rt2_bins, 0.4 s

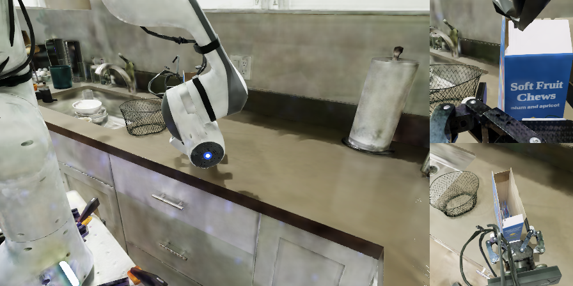R 485 116 170, 57 82 -1, 82 -57 4, 88. Camera -23 -504 431, 62 64 -45, 72 -69 2

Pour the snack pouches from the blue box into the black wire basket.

0 128 125 94 128 128 128 0
